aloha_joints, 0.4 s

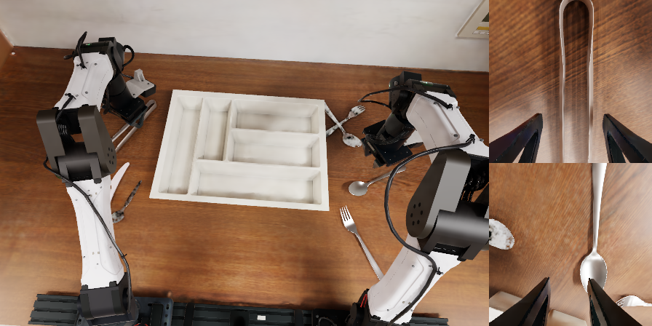R joints -7 114 91 -65 0 54, 379 -302 84, -1 0 -100, -88 -47 1, 34. L joints 9 146 132 -74 0 41, 490 341 26, 1 0 -100, -50 -86 0, 55. Camera -6 7 794, 45 1 -90, 6 -100 2
[0.163, 2.542, 2.310, -1.291, -0.002, 0.712, 0.59, -0.131, 1.995, 1.581, -1.140, 0.007, 0.945, 0.36]

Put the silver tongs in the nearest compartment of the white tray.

[0.168, 2.539, 2.245, -1.247, 0.002, 0.707, 0.58, -0.218, 2.009, 1.434, -0.991, -0.010, 0.835, 0.37]
